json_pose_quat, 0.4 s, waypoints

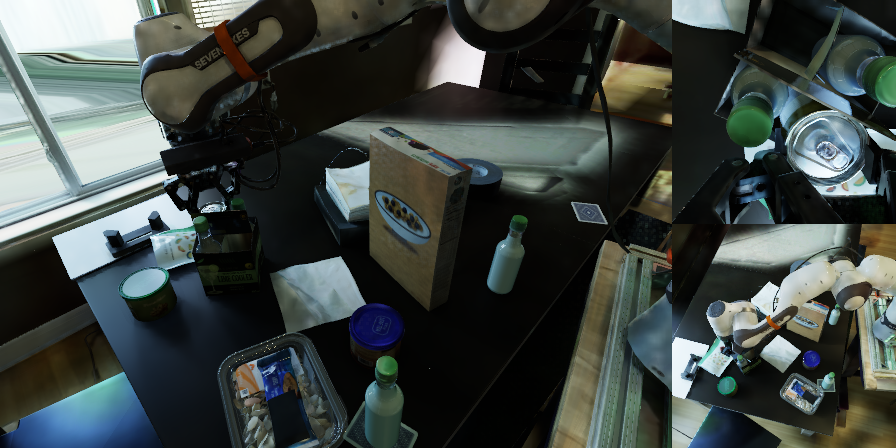R 760 179 136, 0 0 -100, 40 91 0, 53. Camera 193 510 545, 50 -64 -59, -80 -60 -4
{"arm": {"position": [0.760, 0.179, 0.136], "rotation": [0.002, -0.207, -0.978, 0.001], "gripper": 0.053}}

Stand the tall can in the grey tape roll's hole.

{"arm": {"position": [0.756, 0.176, 0.299], "rotation": [0.001, -0.208, -0.978, 0.000], "gripper": 0.013}}
